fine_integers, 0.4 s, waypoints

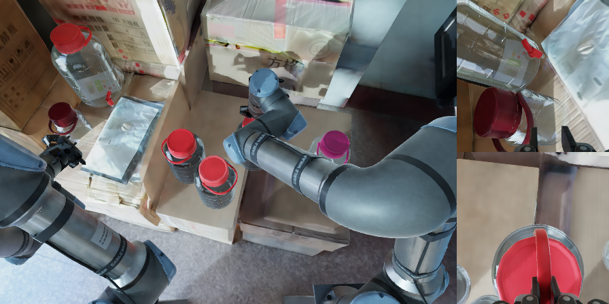R 631 -101 920, 25 -4 -97, -15 -99 1, 13. L 565 570 908, 79 8 -61, -49 -53 -70, 28. Camera 60 6 1832, 43 0 -90, -3 -100 -2
63088,-10106,92037,30829,-2237,3988,1295,56514,57042,90786,-21656,11457,-10057,2780

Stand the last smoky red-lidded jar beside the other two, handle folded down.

64854,-150,91037,31182,1097,4149,0,56576,57032,90768,-21613,11498,-10082,2815
